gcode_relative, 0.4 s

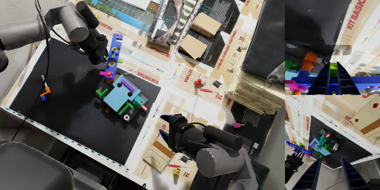R 319 -199 178, 14 55 -82, -83 -38 -40, 46. L 484 131 74, 6 -24 -97, 96 29 -1, 15. Camera 229 -168 971, 19 10 -98, 44 -90 0

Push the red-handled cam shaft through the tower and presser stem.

T2 G91 G1 X1.5 Y0.7 Z3.6 A0.0 B0.0 C0.0 S0.0
